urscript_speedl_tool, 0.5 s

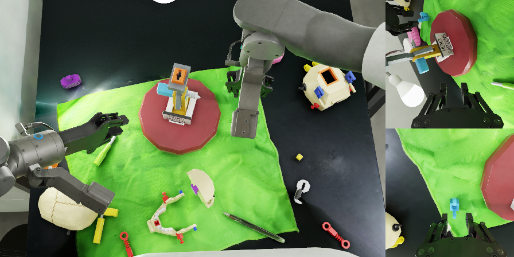R 108 837 343, 0 100 1, -99 0 13, 30. L -137 793 260, 64 62 46, -47 79 -39, 24. Camera 891, 0 95 31, 100 0 0

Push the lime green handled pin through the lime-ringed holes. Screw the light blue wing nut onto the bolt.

speedl(in_tool([0.000, 0.001, -0.001, 0.00, 0.00, 0.00]), a=5) # right
rq_move(147) # right
speedl(in_tool([0.003, 0.036, -0.014, 0.05, -0.19, -0.70]), a=5) # left
rq_move(175) # left
